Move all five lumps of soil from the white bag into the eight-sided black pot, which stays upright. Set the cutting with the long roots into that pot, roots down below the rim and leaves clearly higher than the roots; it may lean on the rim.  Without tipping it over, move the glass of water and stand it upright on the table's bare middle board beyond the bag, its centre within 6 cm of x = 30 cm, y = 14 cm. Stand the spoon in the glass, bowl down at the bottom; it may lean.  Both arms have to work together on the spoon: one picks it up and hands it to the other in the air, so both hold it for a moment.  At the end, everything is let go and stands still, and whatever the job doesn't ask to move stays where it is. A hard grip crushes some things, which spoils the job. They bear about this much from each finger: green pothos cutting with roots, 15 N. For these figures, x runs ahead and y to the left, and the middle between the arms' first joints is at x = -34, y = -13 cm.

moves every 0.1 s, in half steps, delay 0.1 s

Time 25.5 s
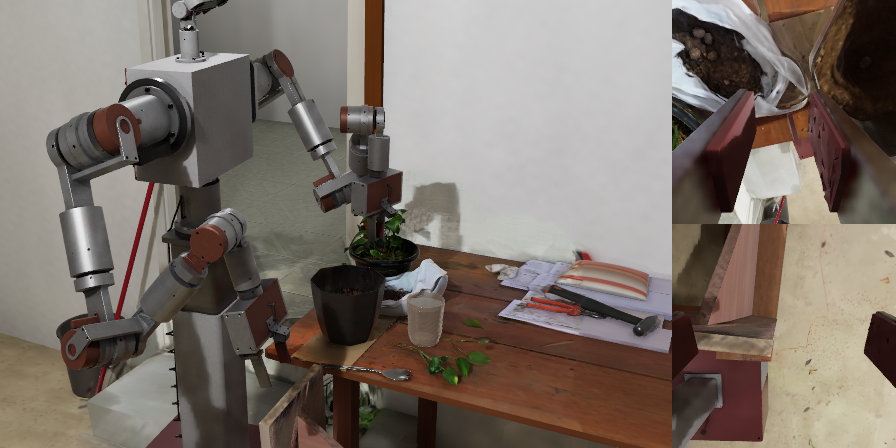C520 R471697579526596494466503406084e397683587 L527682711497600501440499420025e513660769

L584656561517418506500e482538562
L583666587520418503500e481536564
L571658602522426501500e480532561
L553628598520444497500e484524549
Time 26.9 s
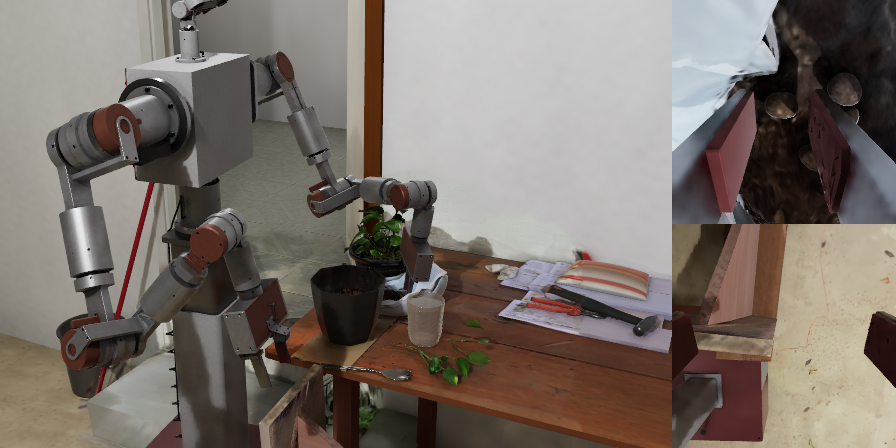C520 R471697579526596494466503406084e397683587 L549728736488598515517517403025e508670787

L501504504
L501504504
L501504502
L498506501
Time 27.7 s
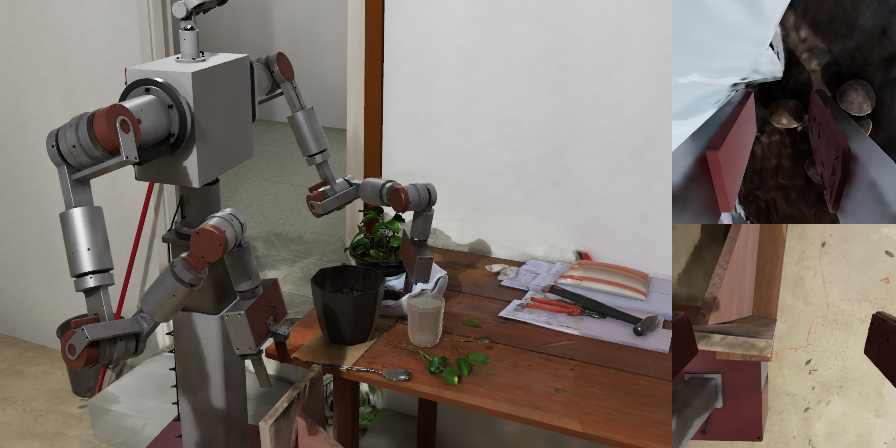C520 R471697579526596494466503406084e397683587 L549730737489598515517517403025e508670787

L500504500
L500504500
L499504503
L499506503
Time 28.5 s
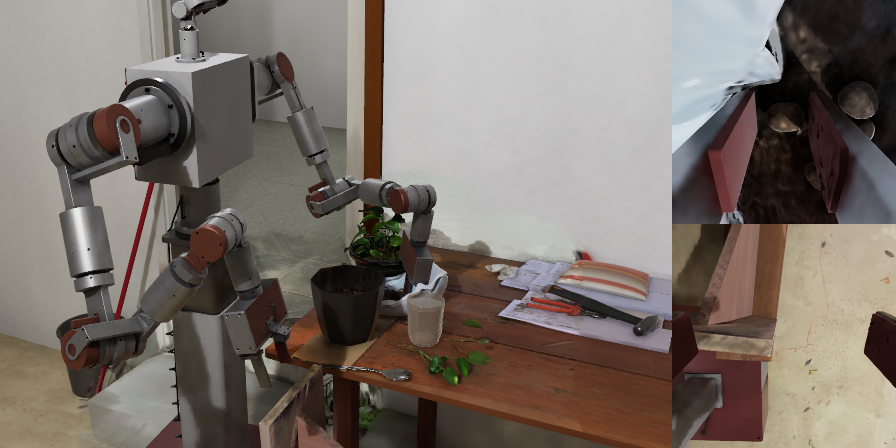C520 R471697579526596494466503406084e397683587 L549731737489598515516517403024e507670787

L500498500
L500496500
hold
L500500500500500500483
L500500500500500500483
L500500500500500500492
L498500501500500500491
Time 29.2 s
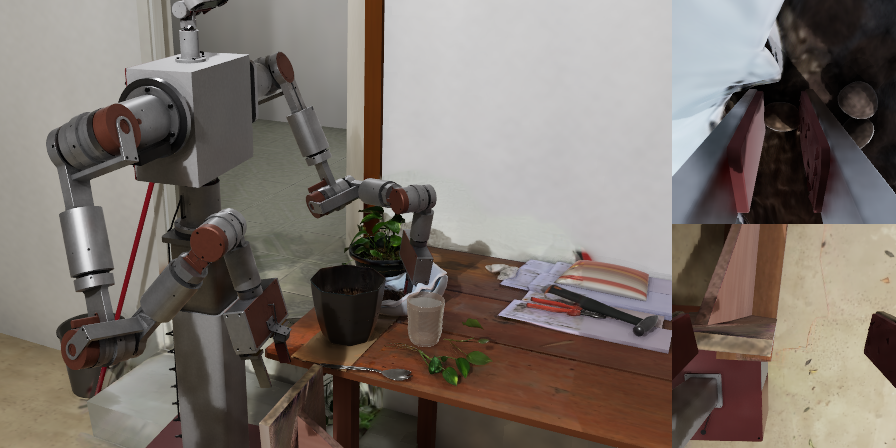C520 R471697579526596494466503406084e397683587 L549731737489598515517517403016e507670788

L500500500500500500491
hold
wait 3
L498456490500504500490
L497414480498508501490
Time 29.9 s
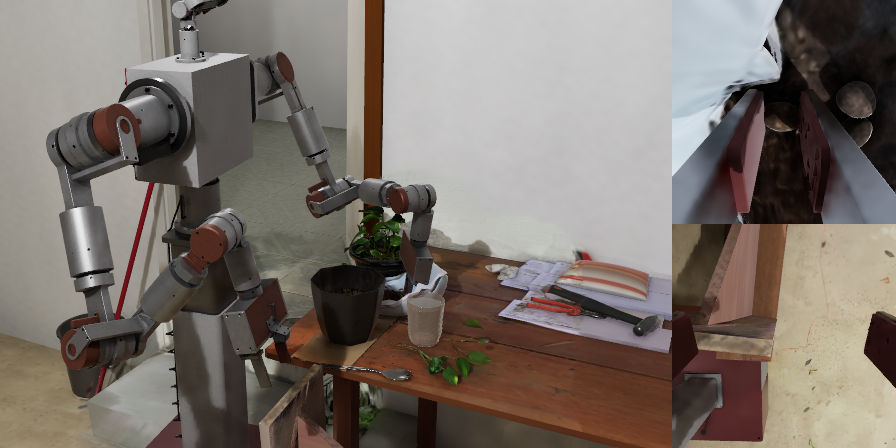C520 R471697579526596494466503406084e397683587 L549729738489598516516517403016e508670787

L480406469495520498490
L462412461493532498490
L453414458491536499490
L453414458491536499490
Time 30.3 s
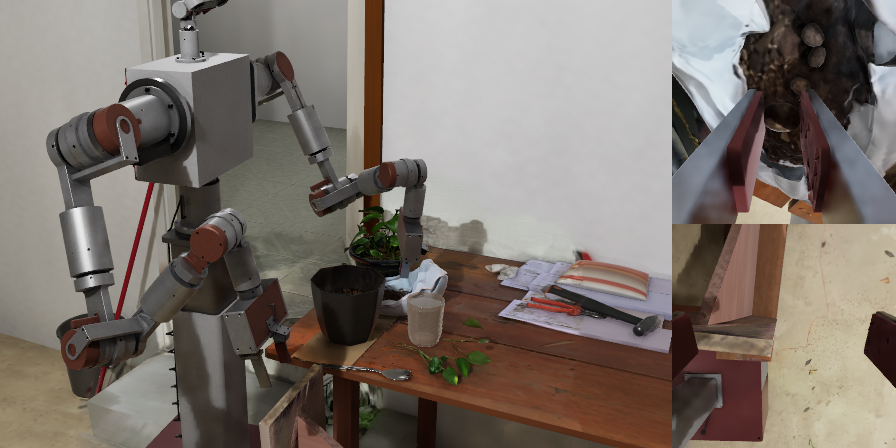C520 R471697579526596494466503406084e397683587 L544711731493599514500514401016e510668783

L453416458493536498490
L454414457493536498490
L451416454491536499490e526468467
L447420453491536499490e531462467
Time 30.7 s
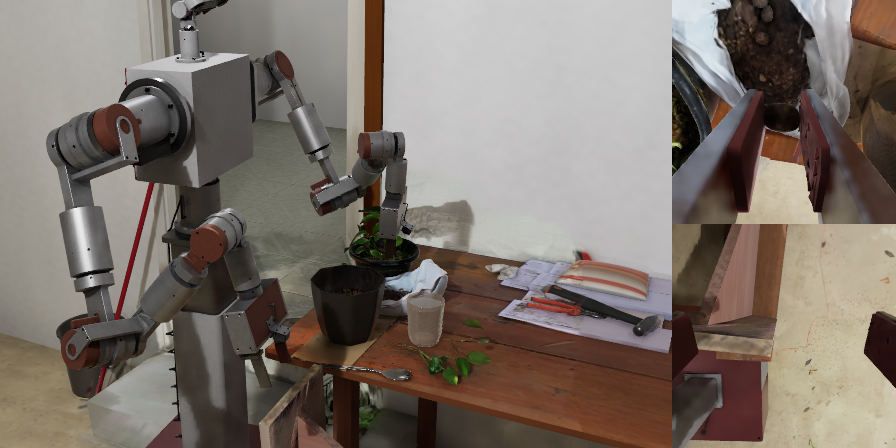C520 R471697579526596494466503406084e397683587 L534692722496599510474508404016e512664775

L444424450493536498490
L440426445493536498490
L436432440493536498490e522452449
L431436440491536499490e528444454
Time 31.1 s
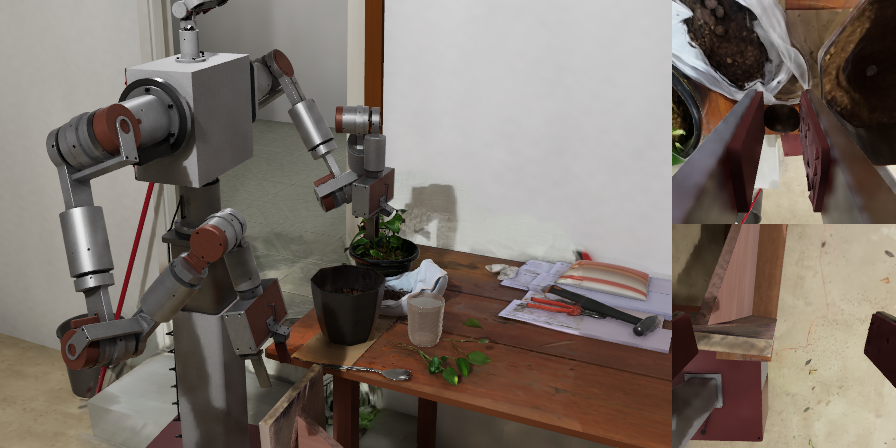C520 R471697579526596494466503406084e397683587 L521677711499600505449504414016e515657765

L432436442493536498490
L431436438493534498490
L461462463496520499490e509462467
L490488489e517478500
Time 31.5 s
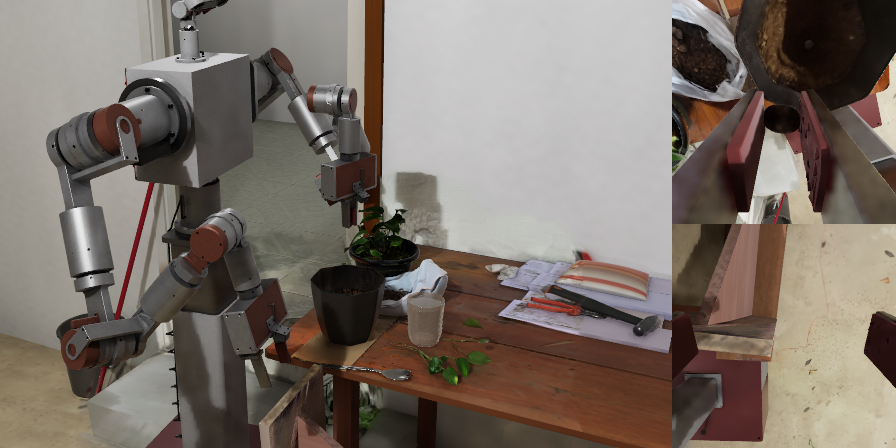C520 R471697579526596494466503406084e397683587 L507664699500600499430500428016e517648754

hold
hold
hold
L499514496498498501490e495510504
L497550486497496503490e478536510
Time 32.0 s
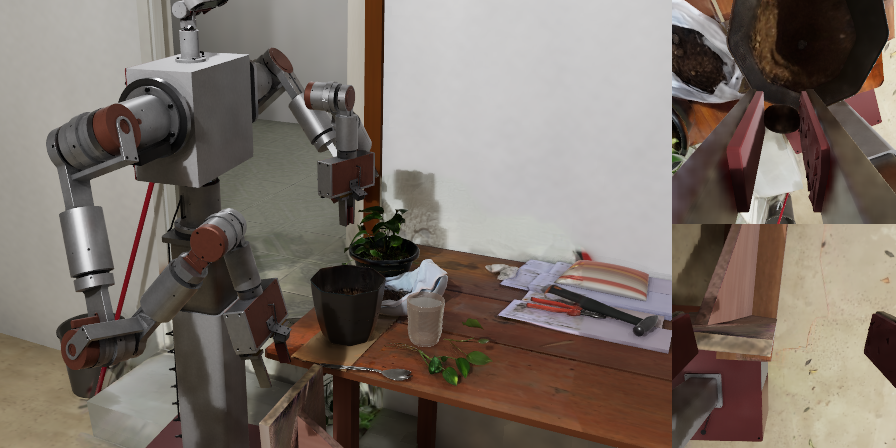C520 R471697579526596494466503406084e397683587 L506664698500600499429500429016e517646754

L494594477498496507490e454566519
L489632474498496507490e433584527
L484654480e419592534
L479660490502498499490e411590537
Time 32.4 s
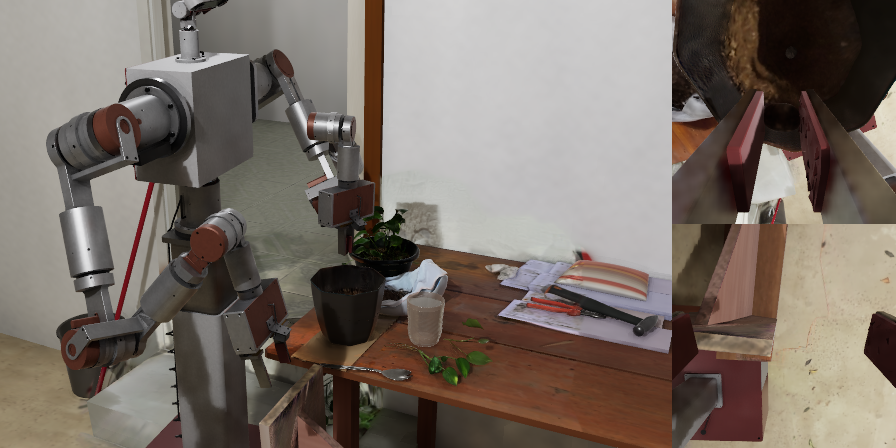C520 R471697579526596494466503406084e397683587 L505685693497600497430496428016e508659759

L477648502504500494490e413576536
L477618508504504494490e426558531
L482572509e452534520
L491528505e480514509
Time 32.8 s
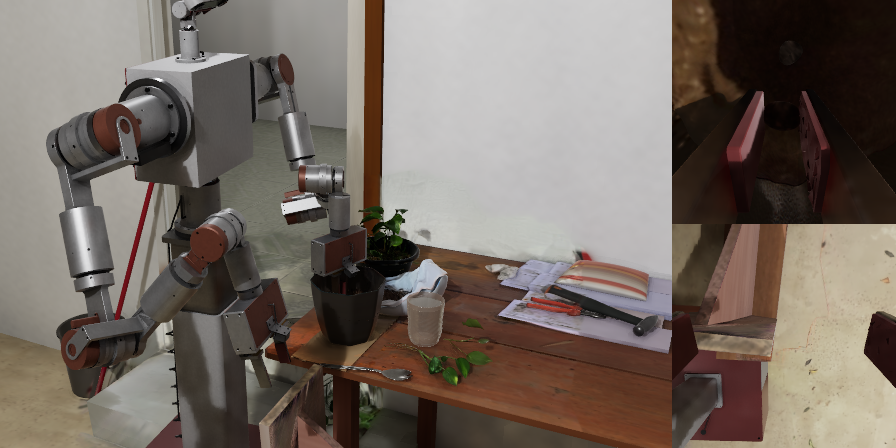C520 R471697579526596494466503406084e397683587 L501712693500600499430500429016e493673765

L499506503
hold
hold
hold
L500500500500502500514
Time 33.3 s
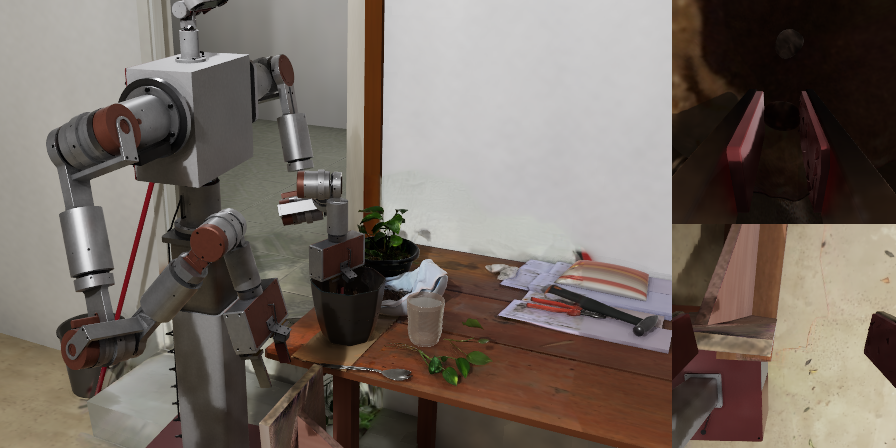C520 R471697579526596494466503406084e397683587 L501714694500600500429500429016e490674766

L500500500500502500510
hold
hold
hold
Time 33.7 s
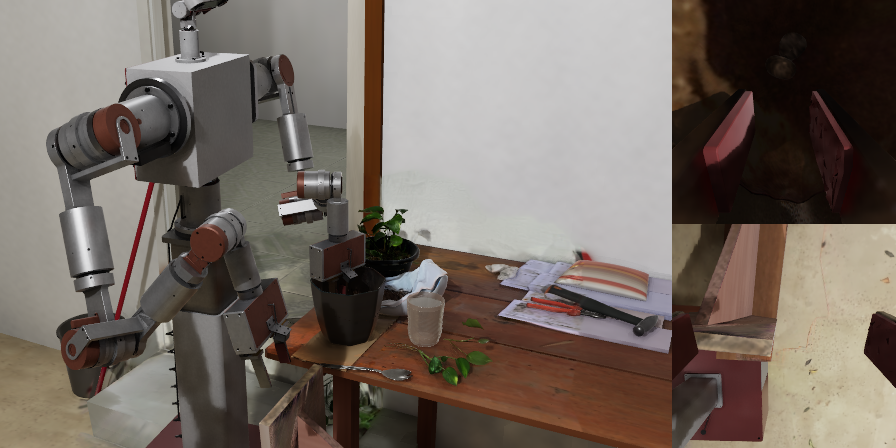C520 R471697579526596494466503406084e397683587 L501714694500600500429500429026e491674766

hold
hold
L502458499
L504416501
L511402502
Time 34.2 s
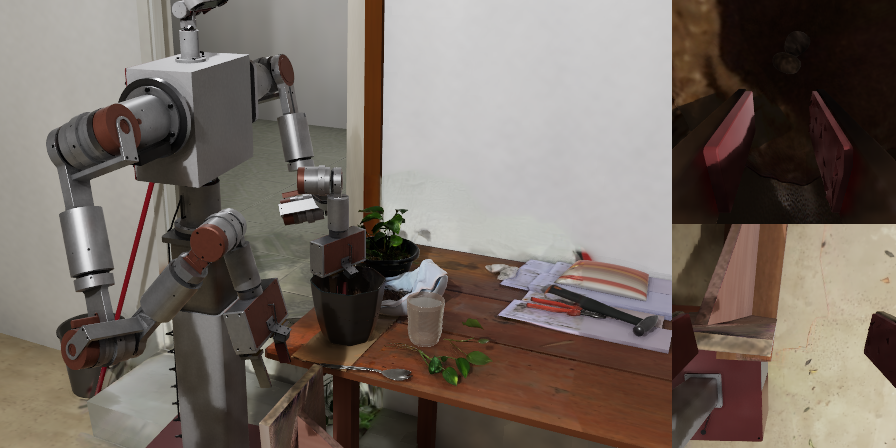C520 R471697579526596494466503406084e397683587 L502709695501600500429501430026e492673764

L517404506
L535418526
L553430540
L562438548e571466525
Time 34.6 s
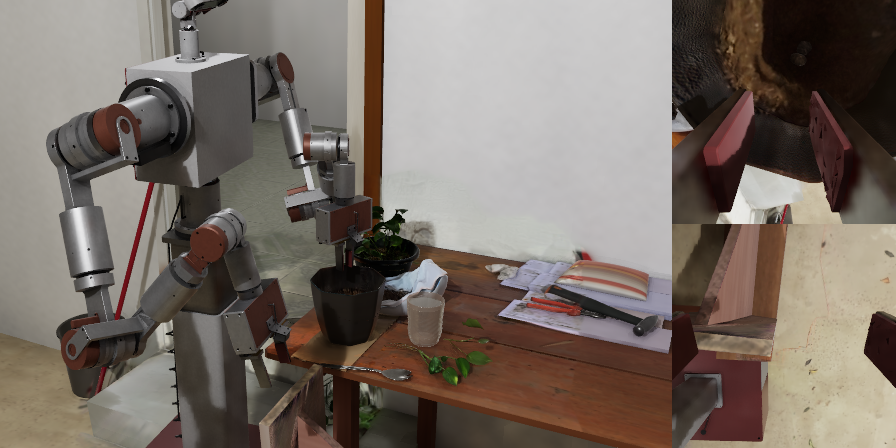C520 R471697579526596494466503406084e397683587 L507690698500600499429500430026e497667759

L562440548e581460534
L565442551
L563442551
L536466529e545472524
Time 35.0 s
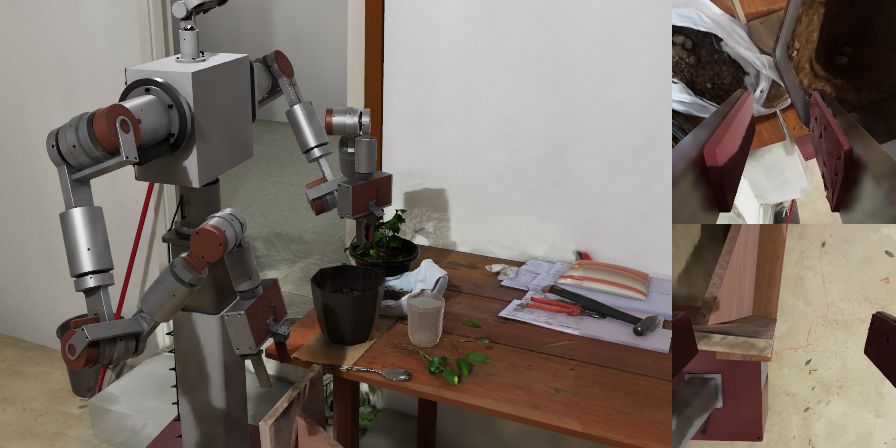C520 R471697579526596494466503406084e397683587 L520678708500600499429500430026e510660763

L511490507e528484518
hold
hold
hold
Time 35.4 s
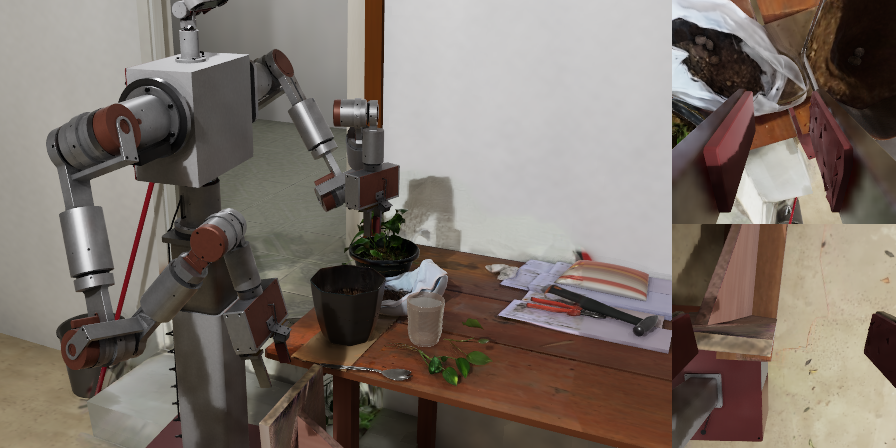C520 R471697579526596494466503406084e397683587 L523675711500600500429500429026e515658766

L504508501499494498500e497504503
L515528499501474497500e488514507
L528556500505450496500e476526511
L539582507508434493500e465538515
L545604520510422488500e456546520
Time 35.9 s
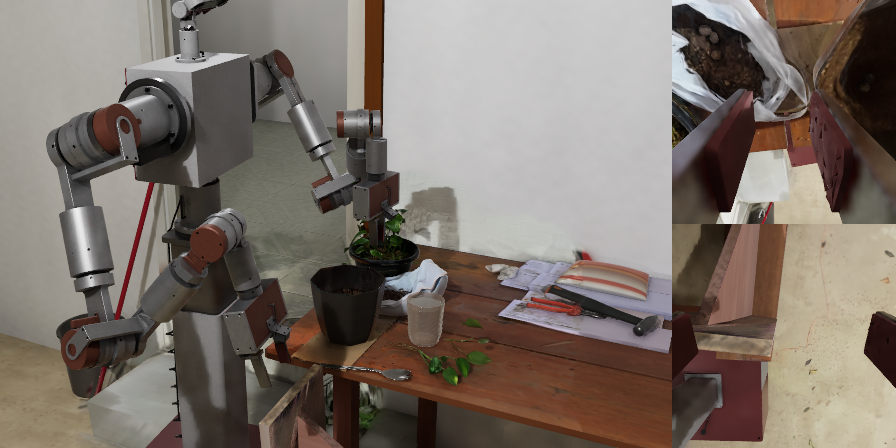C520 R471697579526596494466503406084e397683587 L527683711503600502450503414026e511661768

L548616533513416483500e449550523
L549620546513416478500e445548524
L543616559516422473500e446546526
L535606566515434471500e447540524
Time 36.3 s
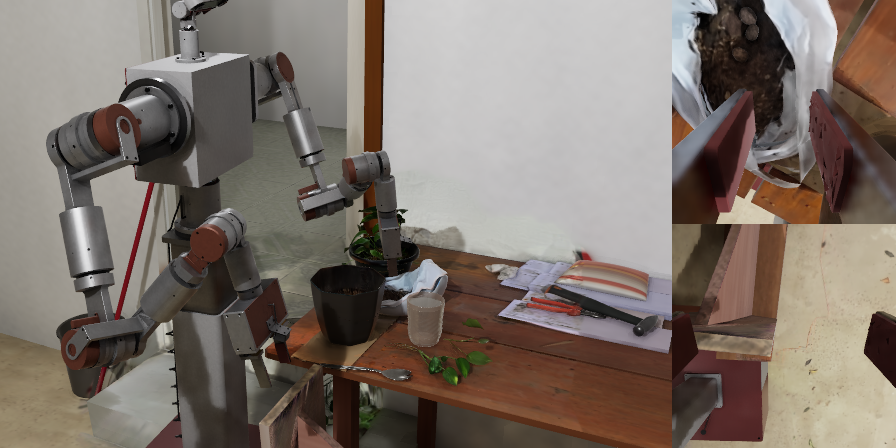C520 R471697579526596494466503406084e397683587 L538707718512598515511514402026e501670772

L527588563514448474500e453534522
L517564551511462479500e463524516
L509538531508480486500e477514508
L502514512502494495500e491506503
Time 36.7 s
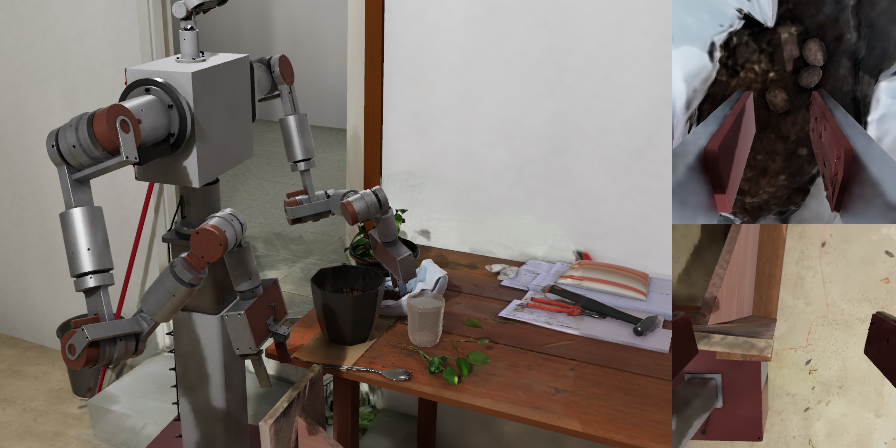C520 R471697579526596494466503406084e397683587 L543723729521593530547517413026e493677776

hold
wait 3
L501502502
L501504502
L501504504
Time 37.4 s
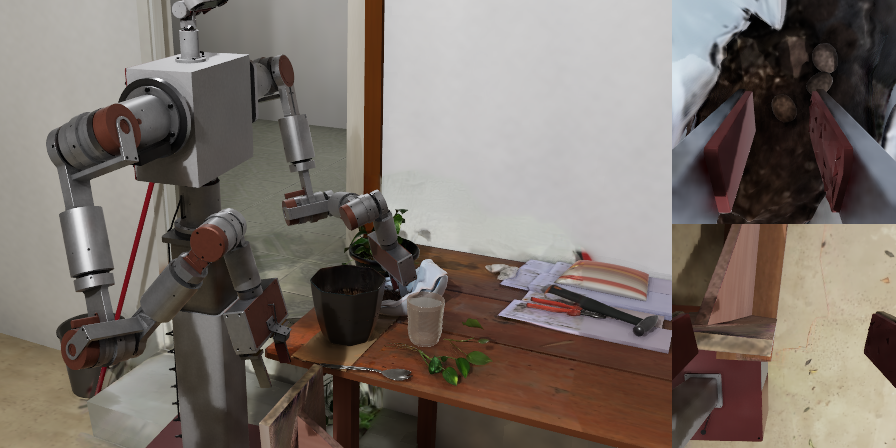C520 R471697579526596494466503406084e397683587 L543724730522593530548517414026e492677777

L501504504e516494509
L501504504502498499500e521494510
L503502503
L503502501
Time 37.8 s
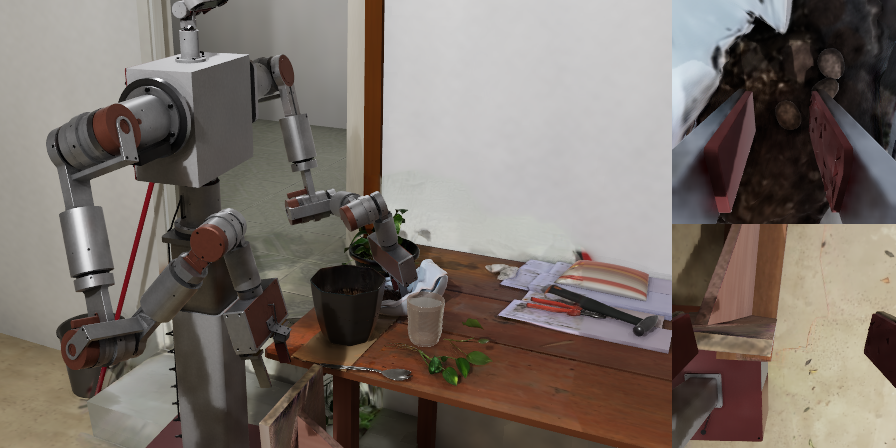C520 R471697579526596494466503406084e397683587 L544725732522592531550517415026e494677778

L501504502
L501506502
L501506502
L501504502e514496510
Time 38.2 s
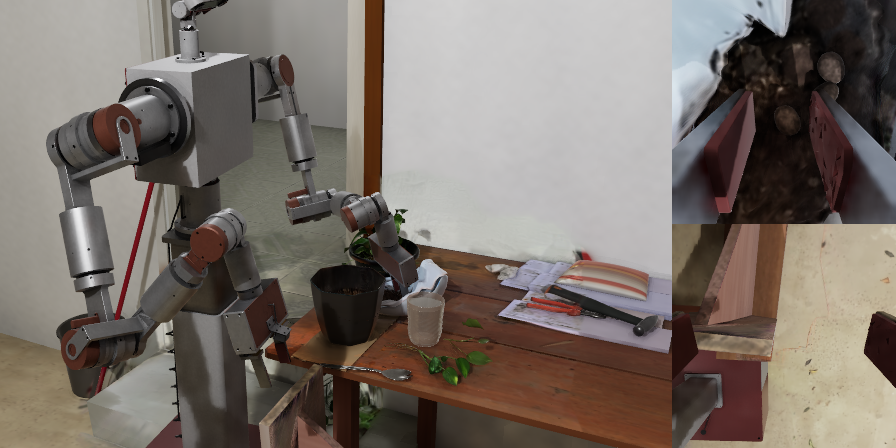C520 R471697579526596494466503406084e397683587 L544725732523592531550517415026e494677779

L501504502e514496510
L503504503
L501504502
L501504502
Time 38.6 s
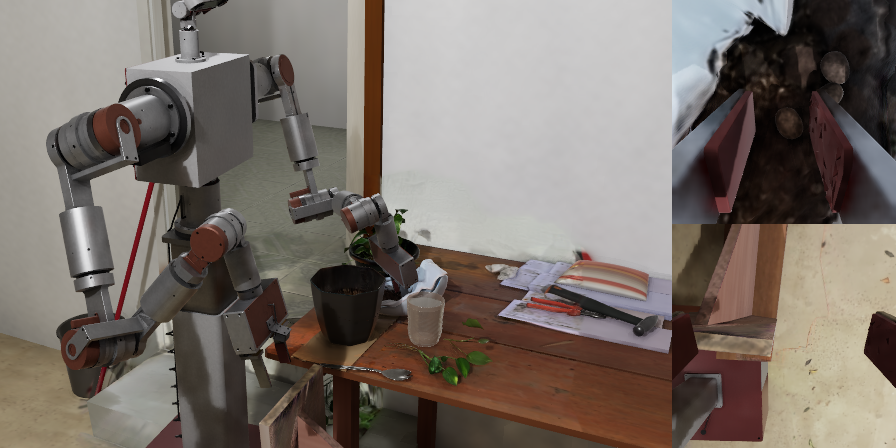C520 R471697579526596494466503406084e397683587 L544726732522592532550517415026e496676780

L501504502
L501506502
L501506502
L503504501
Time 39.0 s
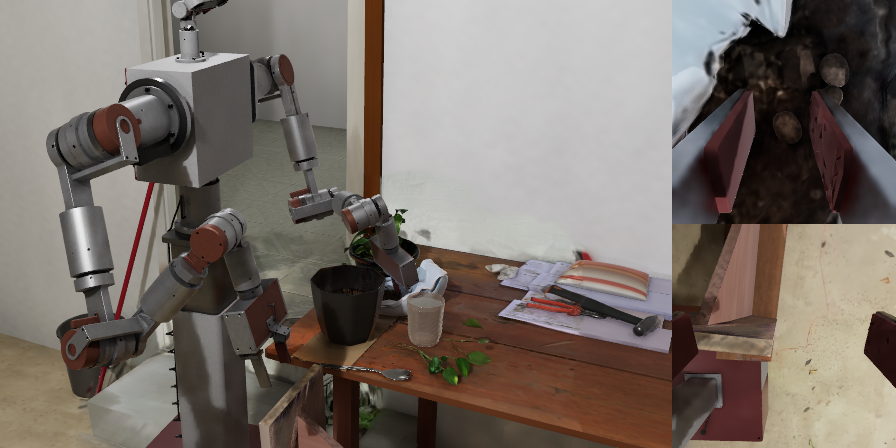C520 R471697579526596494466503406084e397683587 L545727732523592531550517415026e496676781

L503504501
L501504502
L501504502
L501504502
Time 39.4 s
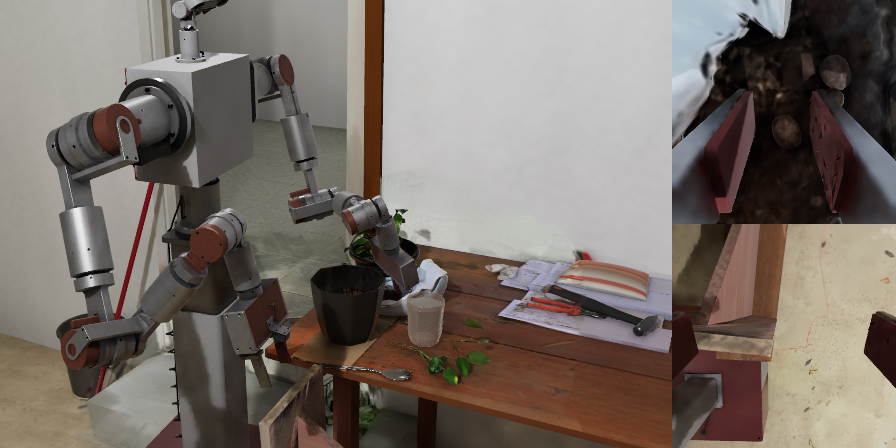C520 R471697579526596494466503406084e397683587 L545728733523592531550517415026e496677781

L501506502
L501504502
hold
hold
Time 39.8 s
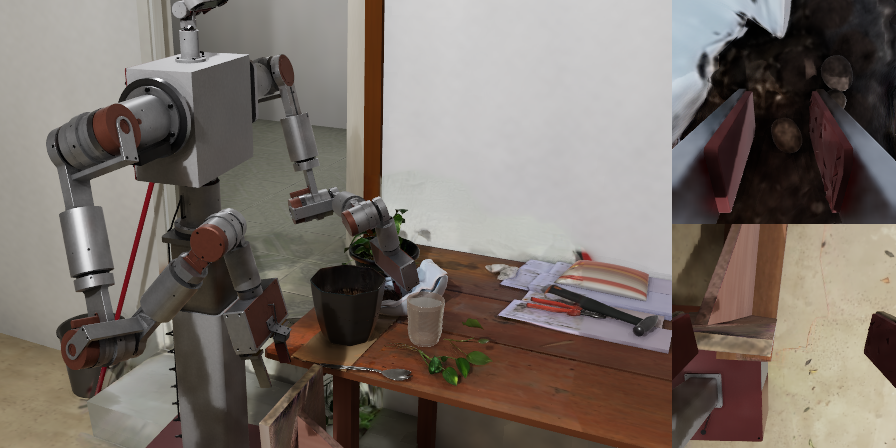C520 R471697579526596494466503406084e397683587 L545729733523592531550517415026e496677781

hold
L500500500500500500481
L500500500500500500481
L500500500500500500494
L500500500500500500495
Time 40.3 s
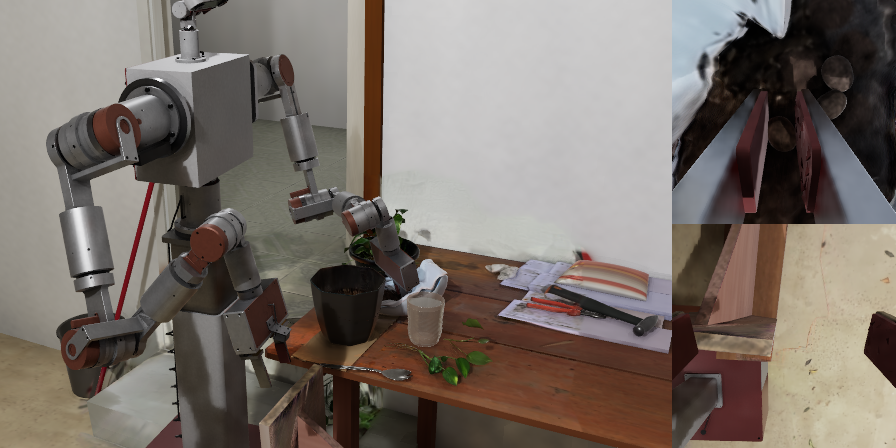C520 R471697579526596494466503406084e397683587 L545729733523592531549517415012e496677781

L500500500500500500495
L500500500500500500495
L488464485499502503490
L477428472499506503490
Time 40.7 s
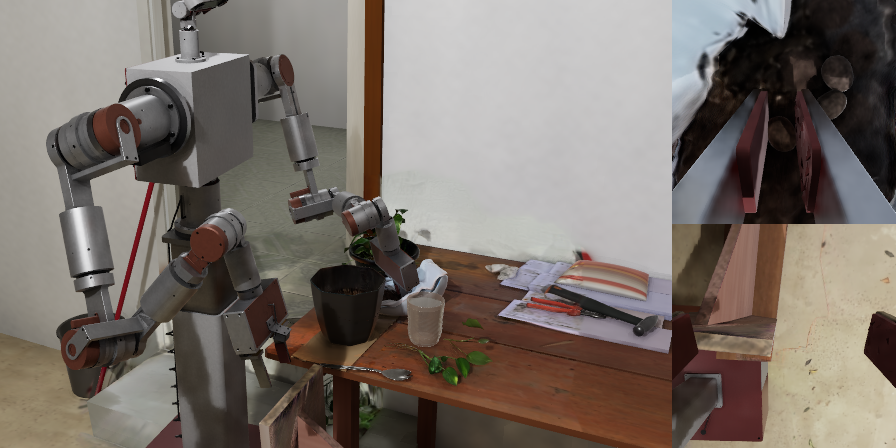C520 R471697579526596494466503406084e397683587 L545728733522592532549517415012e496676781

L476434470498518505490
L476452475497530510490
L475458477497532510490
L474458475495532510490
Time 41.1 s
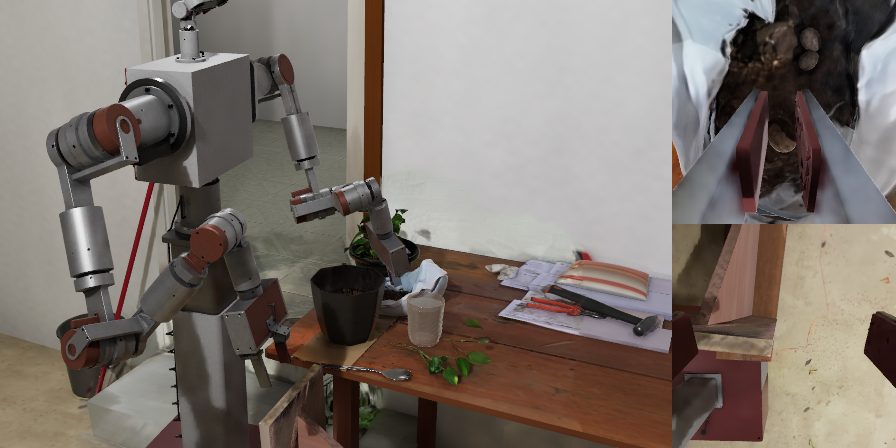C520 R471697579526596494466503406084e397683587 L539716727522594526535518408012e498675778

L474458475495534510490
L474456475497534510490
L474458475497532510490
L474458475495532510490
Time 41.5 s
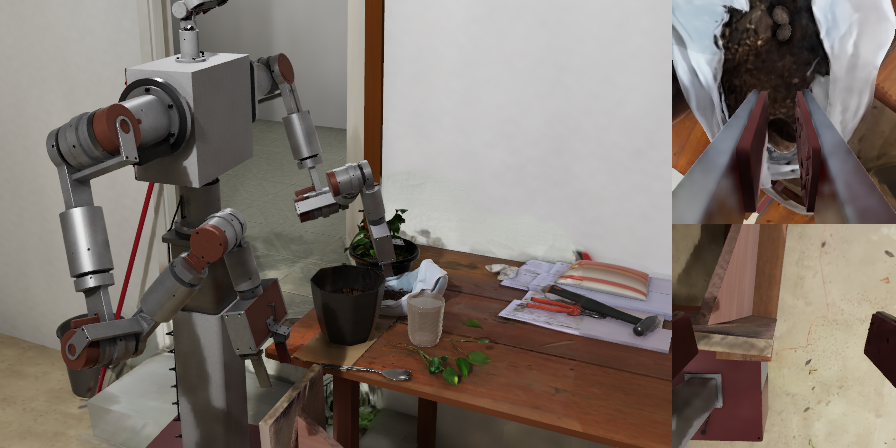C520 R471697579526596494466503406084e397683587 L534707722520596519510517402012e500673776

L472458476495532510490
L472460476497532510490
L471462474497534510490
L471462472495534510490
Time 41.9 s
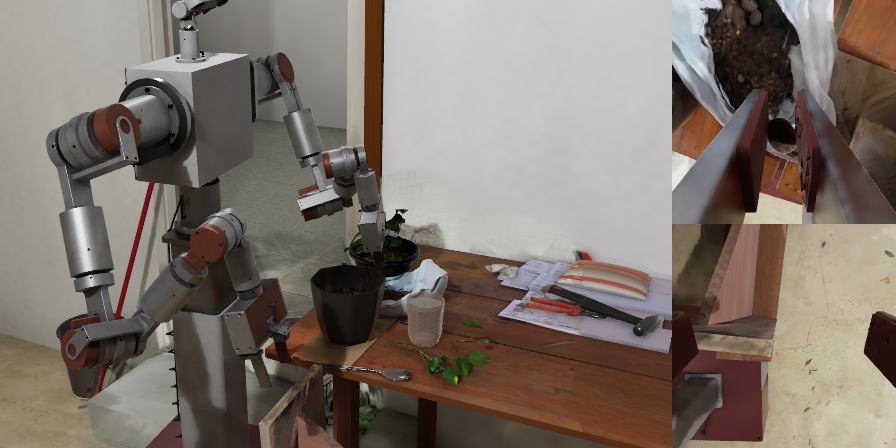C520 R471697579526596494466503406084e397683587 L528699717517598512484515402012e503670773

L467458469495532510490
L464456466496532512490
L462458465496534512490
L460462466497534510490
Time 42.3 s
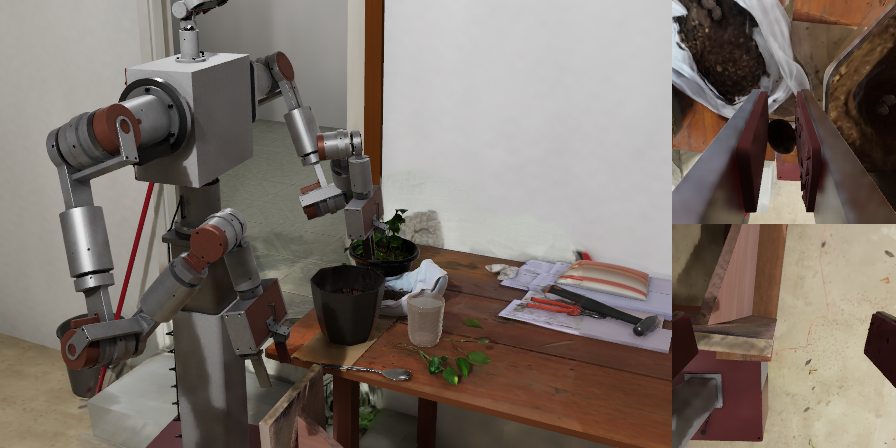C520 R471697579526596494466503406084e397683587 L520690711510599506459510409012e505666768

L459462464497532510490
L459462464495532510490e525466476
L459462464495532510490e533462479
L462462465497534510490
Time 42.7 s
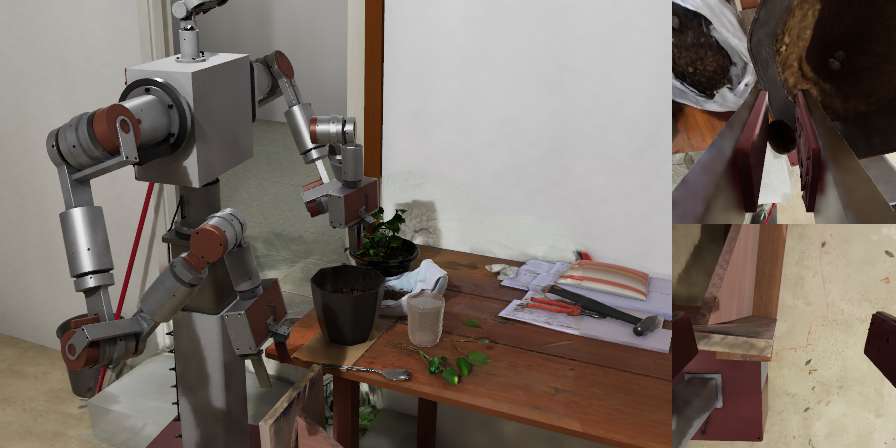C520 R471697579526596494466503406084e397683587 L511682703504600502438503422012e507661761

L478480480498520505490
L493494494e508492499
Le508494504
hold
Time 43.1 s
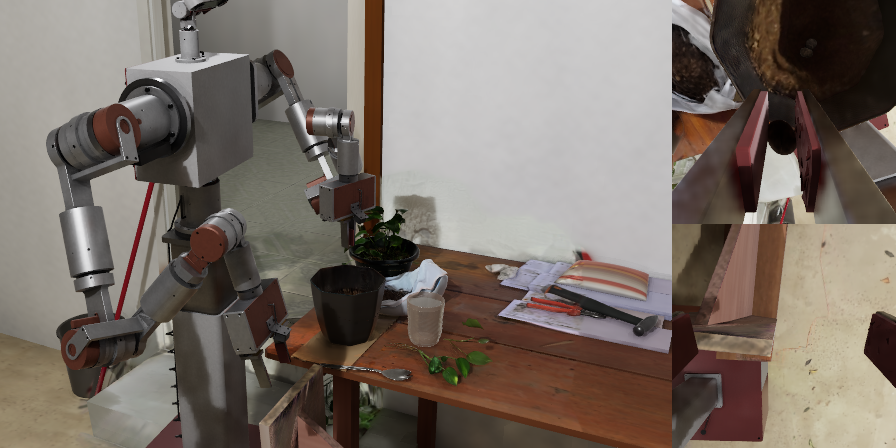C520 R471697579526596494466503406084e397683587 L507678700500600500429500429012e510658758

hold
hold
L498520494e491510503
L491572482499496503490e465538515
L482630473499496504490e434566528
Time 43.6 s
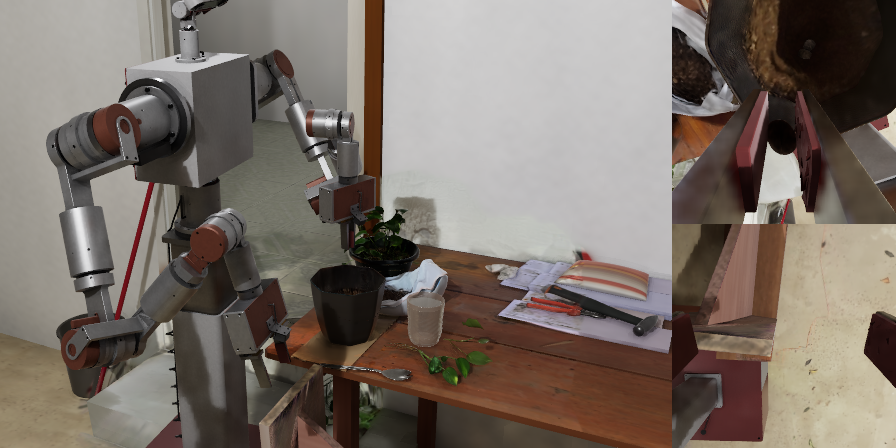C520 R471697579526596494466503406084e397683587 L507682698500600499429499430012e508660759

L473662480e416578537
L471652491501500497490e418568537
L478604499e441544526
L490542502e474518511
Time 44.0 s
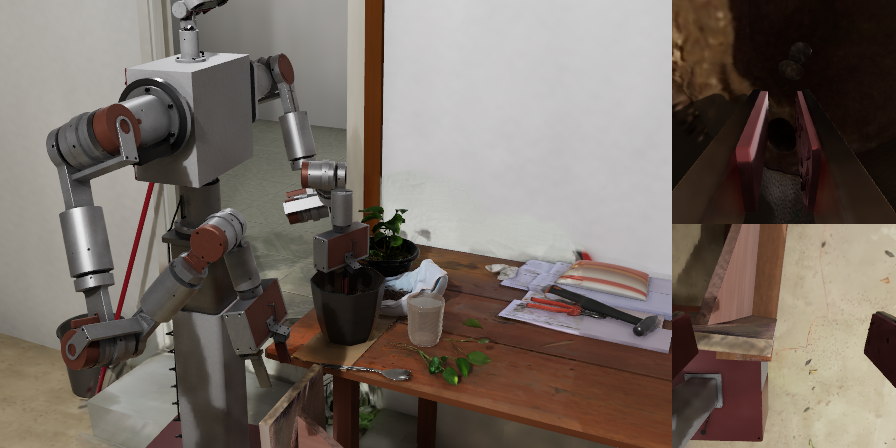C520 R471697579526596494466503406084e397683587 L502711694500600499429499429012e494672765

L496508501
hold
hold
hold
L500500500500502500514
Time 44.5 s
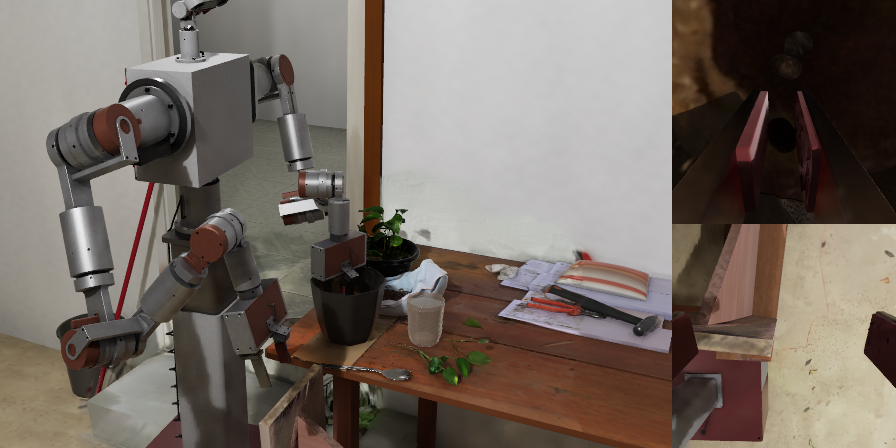C520 R471697579526596494466503406084e397683587 L502714695500600500429500429012e491675767

L500500500500502500513
L500500500500500500506
hold
hold
